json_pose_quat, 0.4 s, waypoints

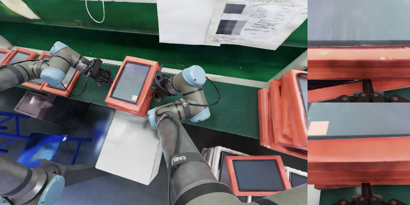R 559 -55 90, 4 61 -79, 100 -7 0, 0. L 577 193 86, -4 -61 -79, -100 7 -1, 0. Camera 274 -212 739, 34 21 -92, 25 -96 -12
{"right": {"position": [0.559, -0.055, 0.090], "rotation": [0.221, -0.690, -0.647, -0.238], "gripper": 0.000}, "left": {"position": [0.577, 0.193, 0.086], "rotation": [0.236, 0.645, -0.692, 0.224], "gripper": 0.000}}

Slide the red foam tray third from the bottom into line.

{"right": {"position": [0.573, -0.058, 0.082], "rotation": [0.222, -0.690, -0.646, -0.238]}, "left": {"position": [0.593, 0.194, 0.081], "rotation": [0.236, 0.645, -0.691, 0.224]}}
